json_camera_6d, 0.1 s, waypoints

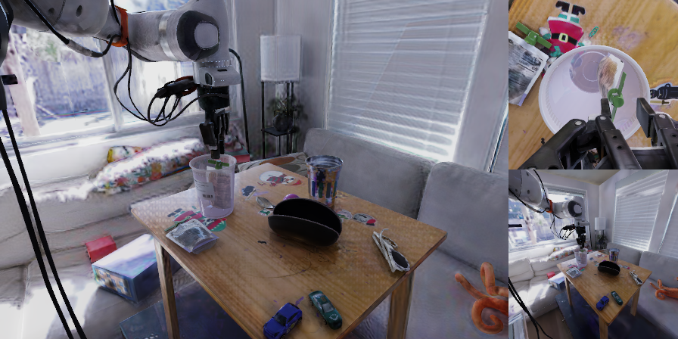R -92 -45 794, 2 92 38, 27 -37 89, 33. Camera 415, -2 -92 -38
{"arm": {"position": [-0.092, -0.045, 0.794], "rotation": [-0.964, -0.080, 0.255, 0.266, -0.375, 0.888], "gripper": 0.033}}

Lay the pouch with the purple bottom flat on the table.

{"arm": {"position": [-0.091, -0.012, 0.804], "rotation": [-0.972, -0.067, 0.224, 0.233, -0.375, 0.897], "gripper": 0.033}}
